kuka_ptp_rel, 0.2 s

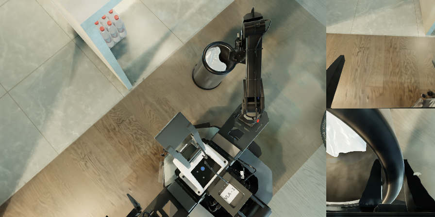R joints -50 136 -51 -12 15 13, 179 -581 302, -1 0 -100, -87 -48 1, 19. L joints 0 1 1 0 -1 1, 138 332 602, 91 -1 -42, -2 -100 -1, 101. Camera 183 26 1405, 10 -11 -99, -73 -68 0

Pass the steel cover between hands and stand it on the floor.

R: PTP_REL {A1 0.25, A2 -0.03, A3 -0.01, A4 0.03, A5 -0.45, A6 -0.06}
R: GRIP(0.0)
